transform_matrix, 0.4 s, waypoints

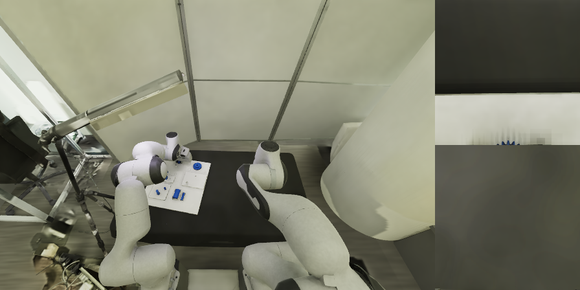R 332 -240 307, 1 0 -100, 2 -100 0, 78. L 682 231 18, 0 0 -100, -22 -98 0, 20. Camera -121 -32 1116, 66 -2 -75, -3 -100 0
right matrix: 1.000 0.018 0.012 0.332 0.018 -1.000 -0.001 -0.240 0.012 0.001 -1.000 0.307; gripper: 0.078
left matrix: 0.975 -0.222 -0.003 0.682 -0.222 -0.975 -0.001 0.231 -0.003 0.001 -1.000 0.018; gripper: 0.020

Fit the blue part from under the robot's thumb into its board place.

left matrix: 0.975 -0.221 -0.003 0.682 -0.221 -0.975 -0.001 0.231 -0.002 0.001 -1.000 0.029; gripper: 0.033
